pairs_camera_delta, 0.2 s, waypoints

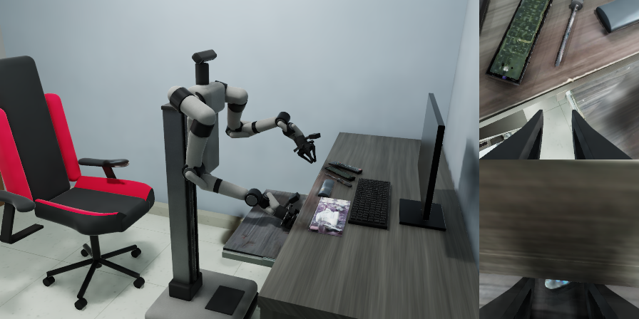R 273 273 1768, 89 45 -9, -26 33 -91, 43. L 357 5 2063, 49 85 -20, -70 24 -67, 25. Base. Camera 877, 0 -94 -34

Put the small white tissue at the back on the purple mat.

R: position x=+0 y=+3 z=+2 rotation rx=-0.1 ry=-0.1 rz=+0.0 grip=+1 | L: position x=+0 y=+0 z=+0 rotation rx=+0.2 ry=-0.1 rz=-0.1 grip=+1 | base forward=+0 left=+0 turn_left=+0.0
